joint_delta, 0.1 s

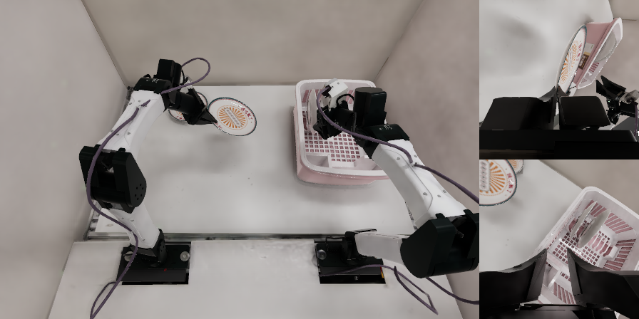R joints 7 73 62 -22 -18 -20, 366 -216 232, 72 40 -56, 55 -83 11, 41. L joints -10 103 96 -52 29 -43, 392 129 218, 34 -56 -76, 30 -70 65, 4. Camera -104 39 843, 48 0 -88, -1 -100 -1

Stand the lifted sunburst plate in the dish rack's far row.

R653432436538683415501 L390610750326445486496
